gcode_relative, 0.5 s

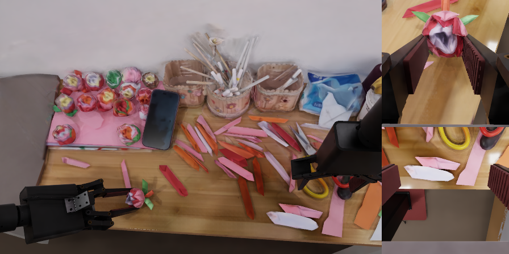R 443 -435 142, 0 1 -100, 1 -100 -1, 86. L 419 -33 48, 34 -63 -70, -92 -39 -8, 35. Camera 242 -244 761, 46 11 -88, 7 -99 -8

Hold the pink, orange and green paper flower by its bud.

T2 G91 G1 X7.4 Y-22.6 Z1.4 A-1.8 B0.7 C-2.3 S34.0
